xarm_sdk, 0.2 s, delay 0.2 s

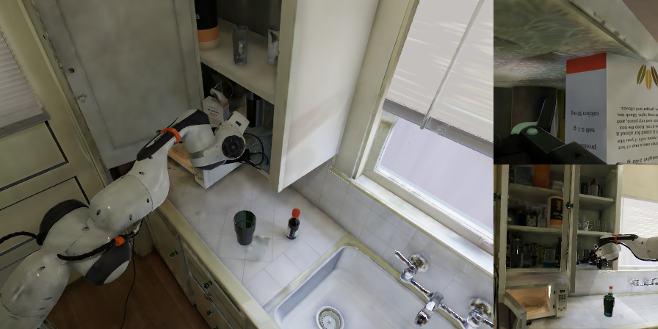R 879 -29 405, 65 62 -44, -69 73 0, 88. Camera 107 -622 1098, 63 39 -68, 53 -85 0
arm.set_servo_cartesian([878.9, -28.6, 404.8, -179.7, 63.8, -136.3])
arm.set_gripper_position(850)

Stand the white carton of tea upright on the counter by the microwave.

arm.set_servo_cartesian([885.9, -25.6, 408.1, -179.6, 64.4, -135.2])
arm.set_gripper_position(846)
